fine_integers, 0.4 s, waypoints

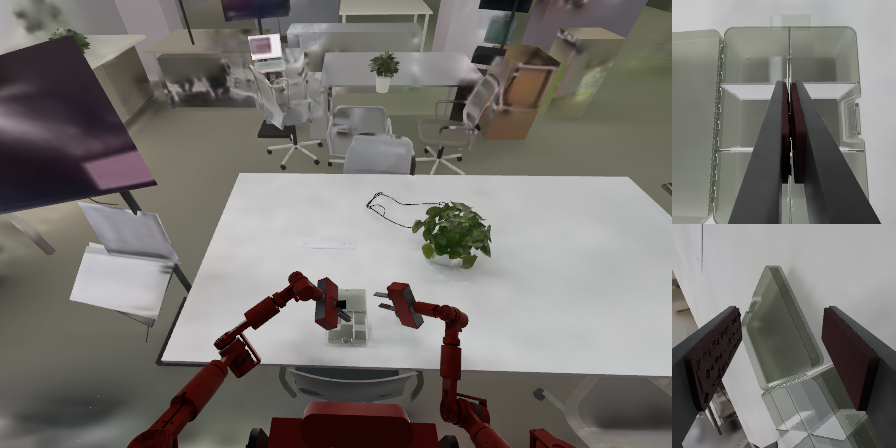R 584 -121 87, 51 61 -61, -46 -40 -79, 46. L 497 6 94, 1 -55 -84, -100 -1 0, 1. Camera -63 16 1156, 71 3 -71, 3 -100 -1
58397,-12130,8738,-20708,8702,-3278,4560,49708,569,9426,19001,-18855,5703,85

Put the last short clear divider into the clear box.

58387,-12116,8739,-20723,8696,-3299,4455,49630,564,7646,19018,-18795,5679,0
